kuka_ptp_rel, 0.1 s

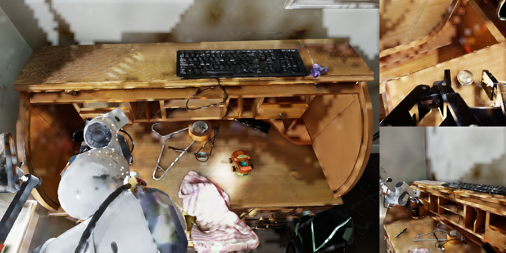R joints 30 39 -2 -102 -1 188 33, 720 389 370, 63 34 -70, -7 92 38, 45. Camera 221 21 1082, 57 1 -82, 3 -100 0

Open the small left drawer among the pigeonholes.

PTP_REL {A1 0.03, A2 -0.06, A3 -0.05, A4 -0.07, A5 -0.06, A6 0.01, A7 0.05}
GRIP(41.0)
